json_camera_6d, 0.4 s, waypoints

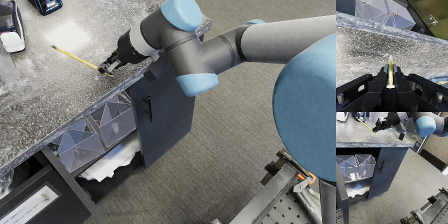R -161 -116 818, -67 27 69, -38 67 -64, 7. Camera 714, 0 -50 -86
{"arm": {"position": [-0.161, -0.116, 0.818], "rotation": [0.634, 0.692, 0.346, -0.382, 0.668, -0.638], "gripper": 0.007}}

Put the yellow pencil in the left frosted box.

{"arm": {"position": [-0.127, -0.099, 0.769], "rotation": [0.026, 0.995, 0.097, -0.702, 0.087, -0.707], "gripper": 0.000}}
